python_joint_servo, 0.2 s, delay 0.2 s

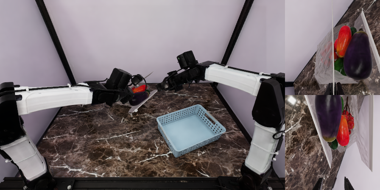R joints 34 107 94 -32 -17 -91, 423 -102 214, 44 59 -68, 61 36 71, 29. L joints -50 97 77 -16 -33 23, 375 93 228, 84 -17 -51, -49 -63 -60, 1. Camera -180 8 658, 77 1 -64, 0 -100 -1
right.servo_j([0.592, 1.862, 1.637, -0.566, -0.301, -1.596])
right.gripper.move(0.029)
left.servo_j([-0.880, 1.692, 1.339, -0.287, -0.573, 0.397])
left.gripper.move(0.001)

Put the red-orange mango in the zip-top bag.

right.servo_j([0.606, 1.854, 1.656, -0.608, -0.277, -1.355])
right.gripper.move(0.022)
left.servo_j([-1.046, 1.869, 1.199, 0.097, -0.952, 0.695])
left.gripper.move(0.000)
